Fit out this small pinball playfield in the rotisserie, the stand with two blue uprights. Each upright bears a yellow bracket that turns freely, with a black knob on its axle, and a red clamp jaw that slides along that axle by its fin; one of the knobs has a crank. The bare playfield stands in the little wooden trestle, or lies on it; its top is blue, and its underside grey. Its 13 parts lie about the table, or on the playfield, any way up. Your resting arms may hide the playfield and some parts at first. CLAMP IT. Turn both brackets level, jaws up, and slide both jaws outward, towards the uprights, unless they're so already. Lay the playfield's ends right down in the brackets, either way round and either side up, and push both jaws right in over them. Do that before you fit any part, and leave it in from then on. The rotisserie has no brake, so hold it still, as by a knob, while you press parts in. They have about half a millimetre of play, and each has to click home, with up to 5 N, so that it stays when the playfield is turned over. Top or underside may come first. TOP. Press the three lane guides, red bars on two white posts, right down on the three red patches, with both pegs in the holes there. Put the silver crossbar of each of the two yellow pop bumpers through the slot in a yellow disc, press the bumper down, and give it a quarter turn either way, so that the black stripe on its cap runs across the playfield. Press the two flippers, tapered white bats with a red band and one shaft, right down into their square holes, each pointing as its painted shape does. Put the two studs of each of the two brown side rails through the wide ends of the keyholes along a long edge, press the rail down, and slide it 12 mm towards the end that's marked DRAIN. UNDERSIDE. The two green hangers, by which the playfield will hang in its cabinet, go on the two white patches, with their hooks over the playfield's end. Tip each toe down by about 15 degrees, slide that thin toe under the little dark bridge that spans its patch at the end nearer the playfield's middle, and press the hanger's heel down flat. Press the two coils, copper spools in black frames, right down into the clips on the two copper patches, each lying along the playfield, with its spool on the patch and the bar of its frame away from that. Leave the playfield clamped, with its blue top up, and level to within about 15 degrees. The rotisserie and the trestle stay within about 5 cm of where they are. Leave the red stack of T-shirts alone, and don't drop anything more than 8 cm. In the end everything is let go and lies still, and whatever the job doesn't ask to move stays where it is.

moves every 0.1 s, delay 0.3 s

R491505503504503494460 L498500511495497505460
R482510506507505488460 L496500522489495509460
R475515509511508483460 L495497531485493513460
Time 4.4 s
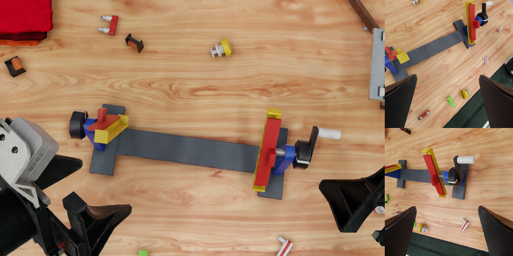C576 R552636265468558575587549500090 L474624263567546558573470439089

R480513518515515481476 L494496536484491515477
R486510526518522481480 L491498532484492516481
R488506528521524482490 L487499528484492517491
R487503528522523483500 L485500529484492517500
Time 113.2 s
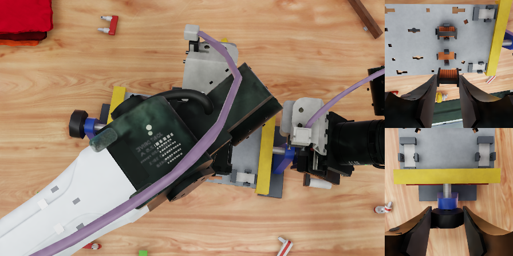C576 R538661279430571509513500599044 L504646278513591539599492486029

L498510507504499506490
L498508507504499505490
L498505507505499504490
L498503507505499504490
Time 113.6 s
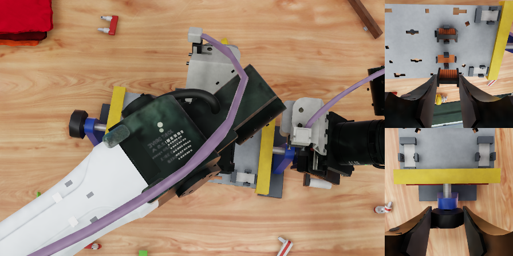C576 R538661279430571509513500599044 L505649278511592538599494487029

L498501507505499504490
L498500507505499503490
L498500507505499503490
L498499506505499503490
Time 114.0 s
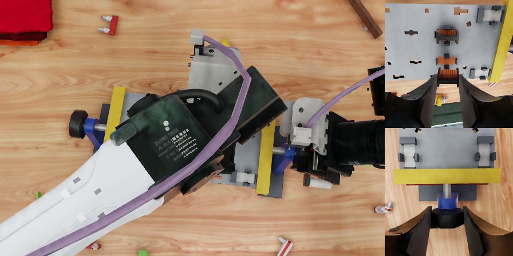C576 R538661279430571509513500599044 L505651278510592537599495487029

L498499505504499502490
L499499504503499502490
L500500503
L500500501
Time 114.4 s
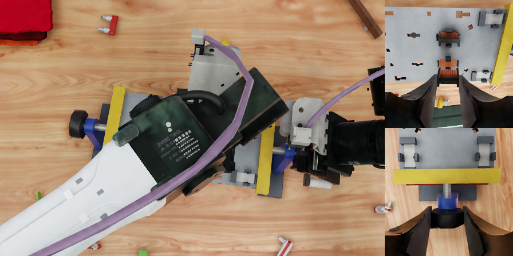C576 R538661279430571509513500599044 L504651280507591541599498487029

hold
L501497499
L501497500
L501497500
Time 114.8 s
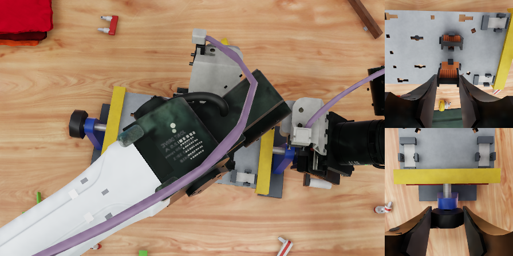C576 R538661279430571509513500599044 L504651280505591542599500488029

L501497500
L501497500
L501497500
L502500499499501499490
L504502497
L504504497498502500490
L504504497
L503504497
L502504498
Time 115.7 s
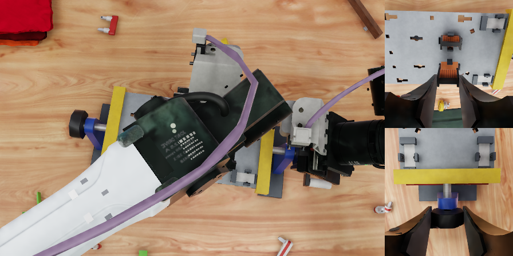C576 R538661279430571509513500599044 L504651280506591542599499488029

L502503497
L502503497
L502503498
L501502498
hold
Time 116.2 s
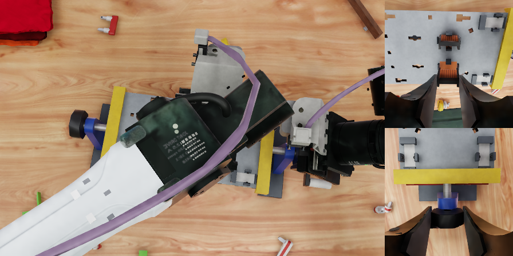C576 R538661279430571509513500599044 L505651280506591541599499488029

hold
hold
hold
L498499503501499501490
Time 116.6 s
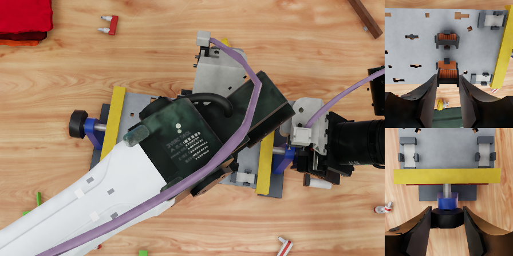C576 R538661279430571509513500599044 L505652279507591540599499487029

L495499505
L495499505
L495499505
L497499504
L497499503
L497499503
L498499503
L498499503
L498499503
L498500502
L497501502
L497501502
L498501501
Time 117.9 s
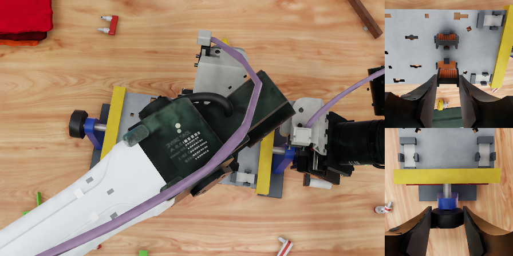C576 R538661279430571509513500599044 L505652280507591541599499487029

hold
hold
hold
hold
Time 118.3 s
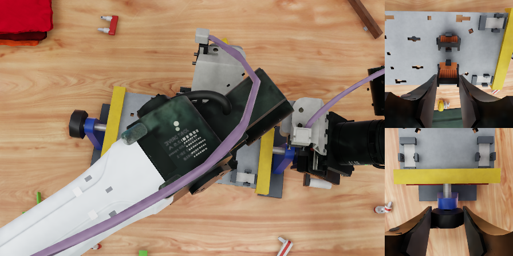C576 R538661279430571509513500599044 L504652280506591541599499487029

L500503499
L500505499499500501490
L500507499
L500509499498500502490
L500510499
L500511499498500502490
L500510499
L500510499498499502490
L500511499498499502490
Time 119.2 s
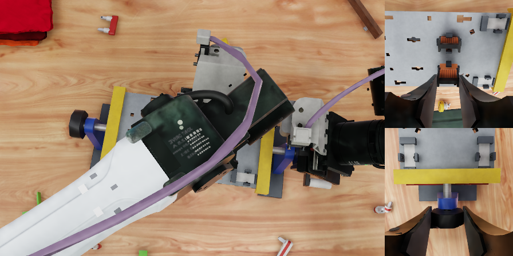C576 R538661279430571509513500599044 L505653280505591540599501487029

L500513499497500503490
L500510499
L500508500
L500508500
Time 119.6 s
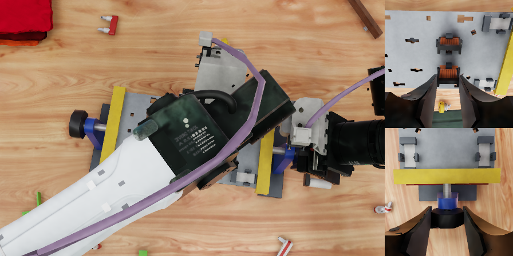C576 R538661279430571509513500599044 L504655280503592539599502487029

L500508500
L500508499
L500508500
L500508500
L500507500
L500507500
L500503500
hold
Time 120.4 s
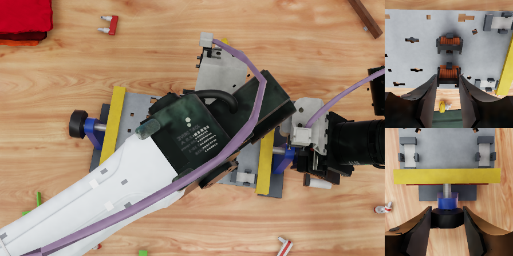C576 R538661279430571509513500599044 L505657280502593538599503487029

hold
L499501499
L498503498
L498505497499500500490
L497507496
L497509495498500501490
L496511495
L496511495497500502490
L496511495497500502490
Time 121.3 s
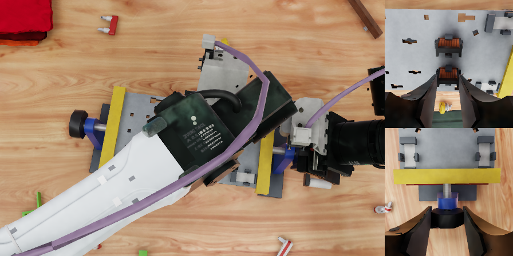C576 R538661279430571509513500599044 L505657280502593537599503487029

L496510495497500502490
L496510495497500502490
L496510495497500502490
L496510495497500502490
L496510495497500502490
L496510495497500502490
L496510495497500502490
L496510495497500502490
L496510495497500502490
L496510495497500502490
L496510495497500502490
L498507495498500501490
L499504496
L501501497499501500490
L502498498
L502498498499500500518
L502498497499500500518
L502499497499500499517
L502495497
L502490498
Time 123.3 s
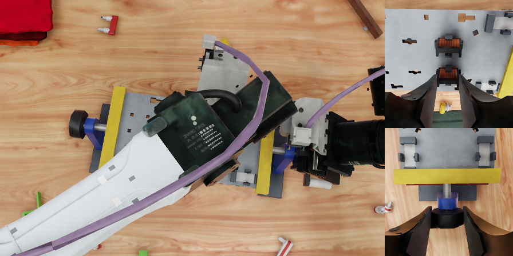C576 R538661279430571509513500599044 L505659280500593536599505487045

L502489497501500497500
L502489497501501497500
L502482498501501497500
L502475498
L502466497
L501461497
L496458495
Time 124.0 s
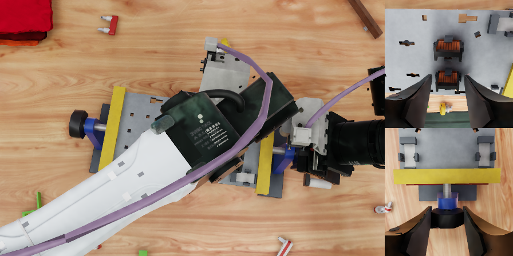C576 R538661279430571509513500599044 L505658280501593536599504487046

L492457494498500501500
L477468499496499503500
L463483504493497505500
L454500506491497508500
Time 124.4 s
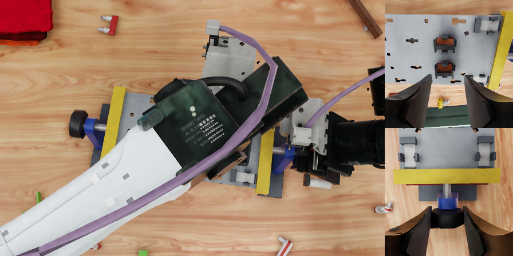C576 R538661279430571509513500599044 L506646282505592539599501487046

L449505505490497507500
L450505502491498506500
L451504499491499504500
L451500498492499502500
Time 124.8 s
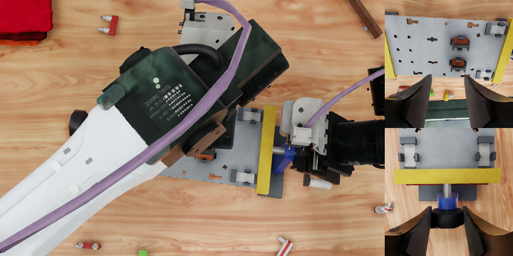C576 R538661279430571509513500599044 L495643286498594534600504493046

L451501497492498501500
L453502496493498501500
L455505493493499500500
L456507491493499499500
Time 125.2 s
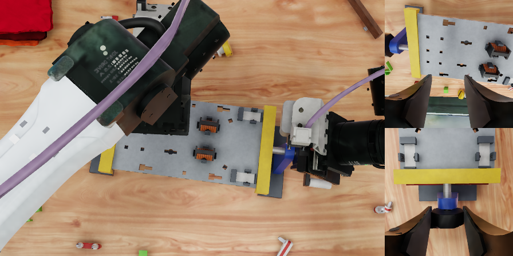C576 R538661279430571509513500599044 L479645287493596526600507498046

L457509490493499498500
L459510490494499497477
L461512489495499497477
L463514488495499497483
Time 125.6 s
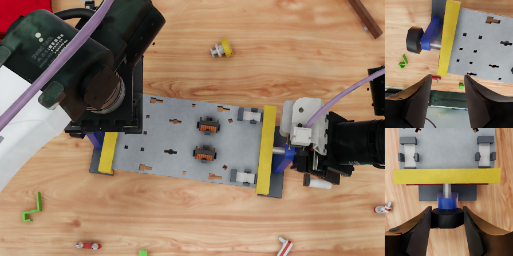C576 R538661279430571509513500599044 L466647285491598519600509502046

L465516485495499496500
L467518483496499496500
L468519481496499496500
L470520478496499495500
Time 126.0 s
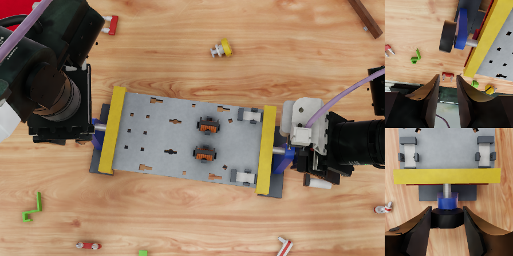C576 R538661279430571509513500599044 L451653281491599511599508508024

L472520478497498495500
L473521476497498495500
L477525476497499495500
L480528477497499494500
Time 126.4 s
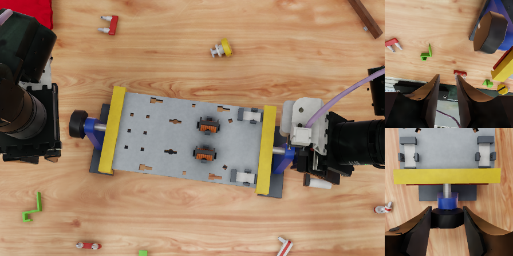C576 R538661279430571509513500599044 L441658275493600505599506512024

L483530479498500494500
L490522486499500495500
L496521493501502496500
L501519498502502497500
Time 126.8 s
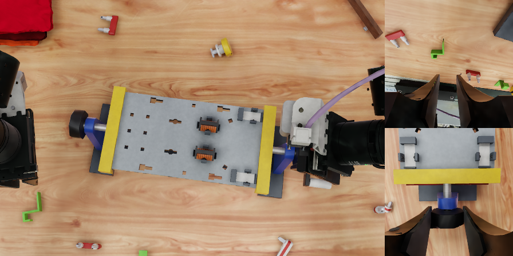C576 R538661279430571509513500599044 L433666266495600500599505517024

L501521497501502497500
L500520496
L500517498
L501515498
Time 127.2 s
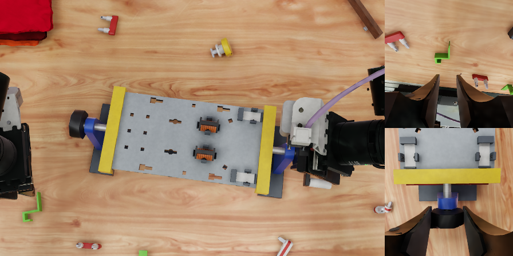C576 R538661279430571509513500599044 L431672264497600500599503516024

L501514498
L501514496
L500514495
L500514494498500498500
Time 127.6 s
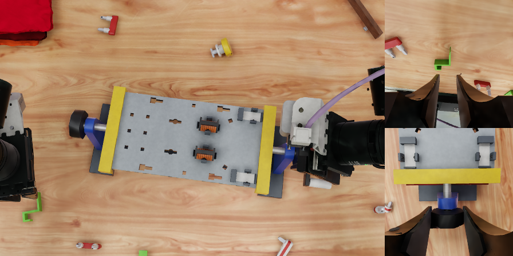C576 R538661279430571509513500599044 L431675264497600502599502516024

L501511495497500498500
L501509496497501498500
L502507496497501498500
L502507495497501498500
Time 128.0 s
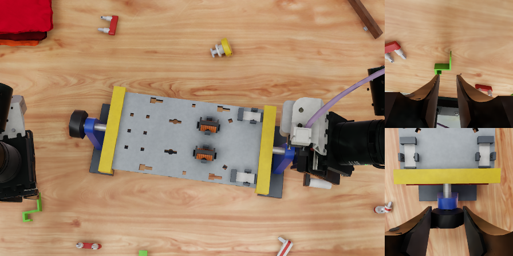C576 R538661279430571509513500599044 L430678264498600503599502517024

L502506495497501498500
L501506494497501498500
L501506494497501499500
L501504495
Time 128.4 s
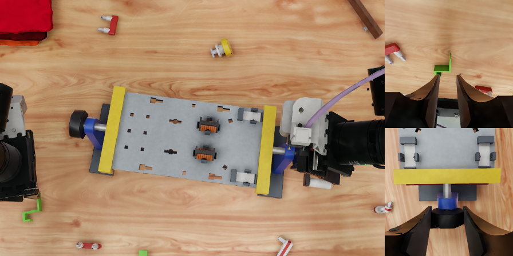C576 R538661279430571509513500599044 L430678264498600503599501516024

L501502498
hold
hold
hold
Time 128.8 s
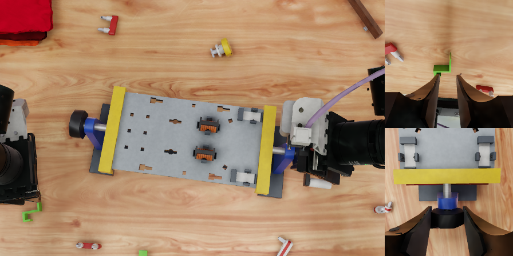C576 R538661279430571509513500599044 L431680263499600500599501516024

L501507500499499500500
L502512500
L502514500
L502513501
L502510503
L502509504
L502509503
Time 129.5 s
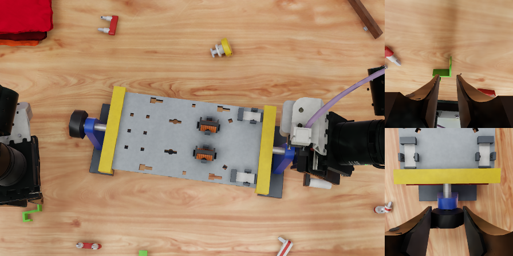C576 R538661279430571509513500599044 L431683262499600498599501516024

L502509502
L502509502
L502507502
L501504502
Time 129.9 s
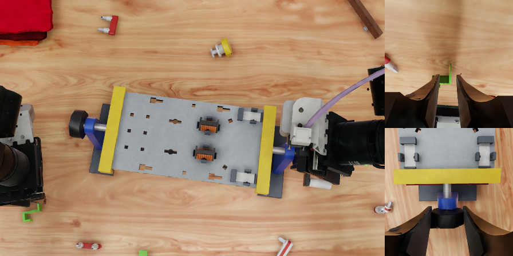C576 R538661279430571509513500599044 L431686263499600499599501516024

L501502502
hold
hold
hold
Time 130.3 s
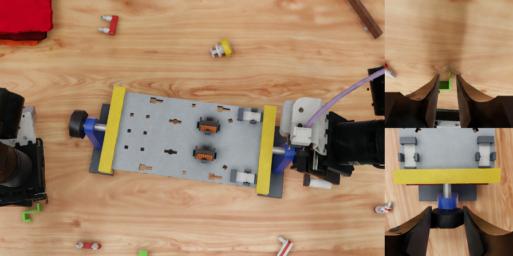C576 R538661279430571509513500599044 L431688263499600499599501516024

hold
L501499500499498500477
L501499500499498500477
L501499500499499500485
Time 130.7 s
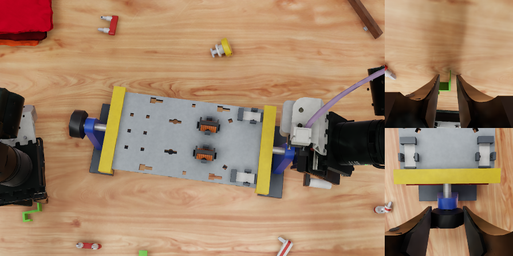C576 R538661279430571509513500599044 L431688263499600500599501516024

hold
hold
hold
hold
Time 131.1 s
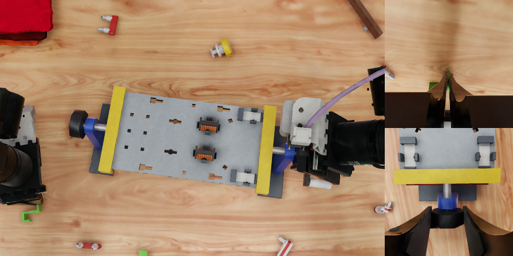C576 R538661279430571509513500599044 L431688263500600499598500518002

hold
hold
hold
hold
L500486501
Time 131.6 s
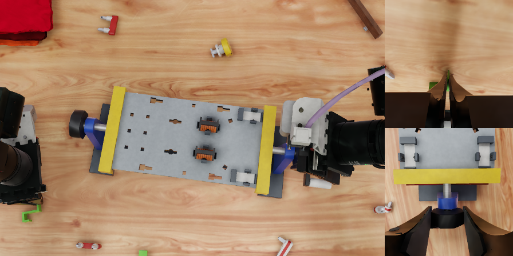C576 R538661279430571509513500599044 L431688263500600499598500518002

L500473501
L504459501503503499499
L508450499506507498499
L507458497506507498499
L511466494507512497499
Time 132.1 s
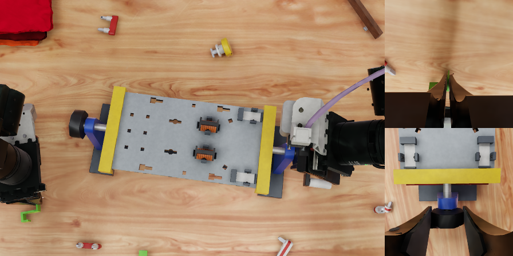C576 R538661279430571509513500599044 L432683264500600499599501517002

L515475492507517497499
L520478491509523496499
L524477494512526494499
R500499500500500500520 L523478496514526494499
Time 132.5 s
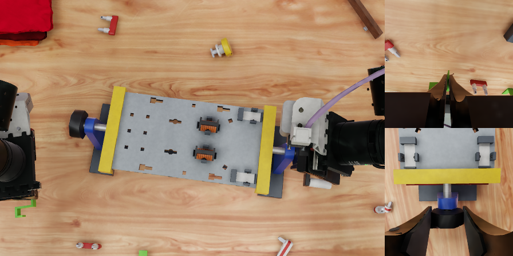C576 R538661279430571509513500599044 L435674263501600504600499509002

R500499501500500500520 L522480496513526494499
R511489499500500500520 L522482495513526494499
R522478493 L522484496513525494499
R521476489 L515489497510519495499
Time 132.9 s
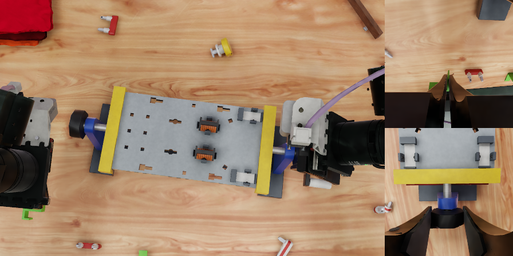C576 R538662280430570511513498599060 L442667262508599515599495485002

R522467483496501499500 L515490498510519495499
R521461481 L516490500511519495499
R519460480 L516490500511518496500
R508457473497501497500 L517489501512518495500
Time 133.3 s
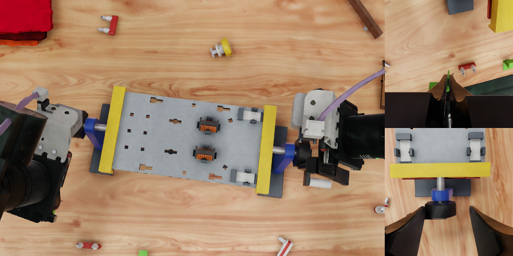C576 R542657281430570511513498599064 L448663260515597521593493464001

R497459463493501495500 L516489503511517494500
R489458458492503494500 L517489503512517494499
R490465462491503496500 L514491504510514495499
R489470460490506495500 L515490504511514494499
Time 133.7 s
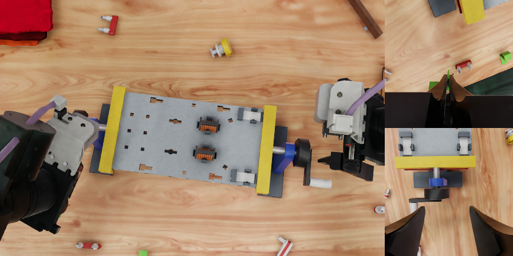C576 R545645280432572514513492599064 L452660259521595524586494450002

R489474457488508493500 L516489504511515494499
R484472454488509491500 L518488504512517494499
R488475459490508492500 L516489504511515494499
R490482458491511491469 L517488505512515494499
